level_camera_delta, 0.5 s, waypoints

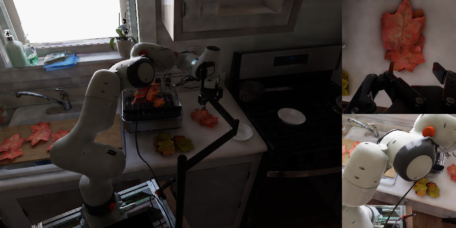R 219 831 1133, 5 100 0, 89 -5 46, 75. Camera 936, 0 61 79, 100 -1 0

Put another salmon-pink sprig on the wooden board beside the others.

R510534458500499500499
